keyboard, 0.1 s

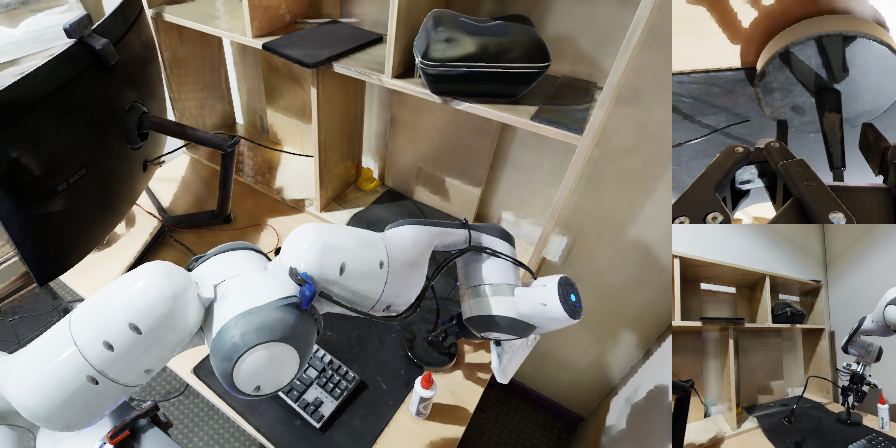R 220 822 548, -40 84 38, -71 -2 -70, 56. Camera 886, 0 68 74, 100 0 0

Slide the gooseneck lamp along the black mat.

> x1
